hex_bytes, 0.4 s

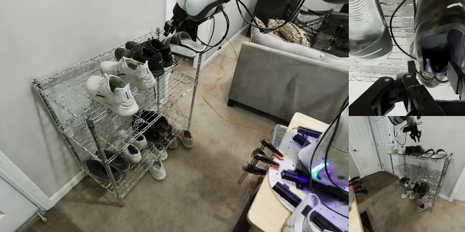R -11 357 962, -40 84 35, -58 6 -81, 40. Camera 661, 3 70 72, 100 -4 0

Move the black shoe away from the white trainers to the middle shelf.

81D7D2A958556E18188A8
